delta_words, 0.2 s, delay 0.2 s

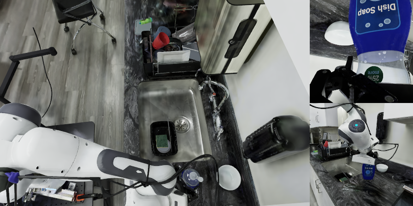R 148 898 99, 64 65 41, -53 -2 85, 87. Camera 1085, -1 89 45, 100 1 0

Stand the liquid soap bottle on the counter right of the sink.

R left 39 up 13 near 26 tipaway 3 close 1
